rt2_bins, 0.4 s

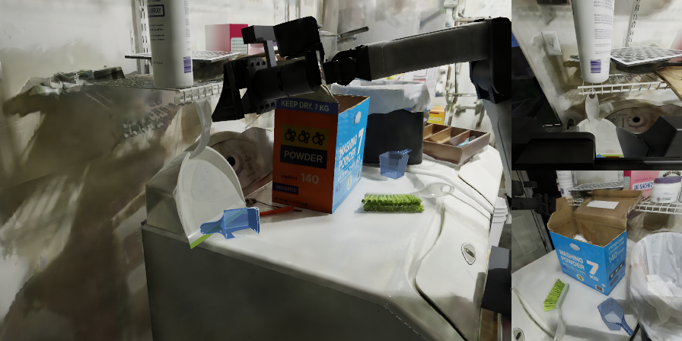R 553 204 255, 98 0 -22, 0 -100 0, 73. Camera 87 840 403, 51 -80 -32, -85 -53 0

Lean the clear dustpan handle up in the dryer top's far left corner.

0 128 128 128 128 128 128 0
